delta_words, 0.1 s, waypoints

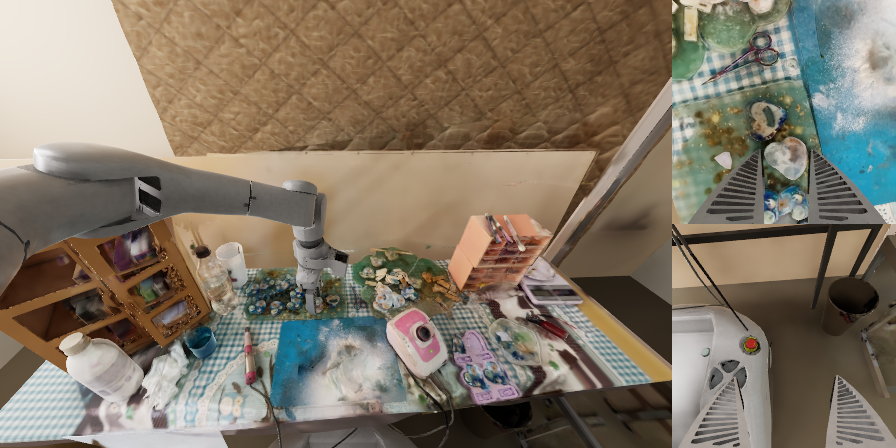R 367 816 -28, -2 87 49, 100 3 -2, 119. L -60 597 429, 0 100 0, -17 0 -98, 56. Base. Camera 618, 0 58 81, 100 0 0

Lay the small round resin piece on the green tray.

R left 1 down 1 away 1 tipaway 0 L tipaway 0 open 5 B499501499
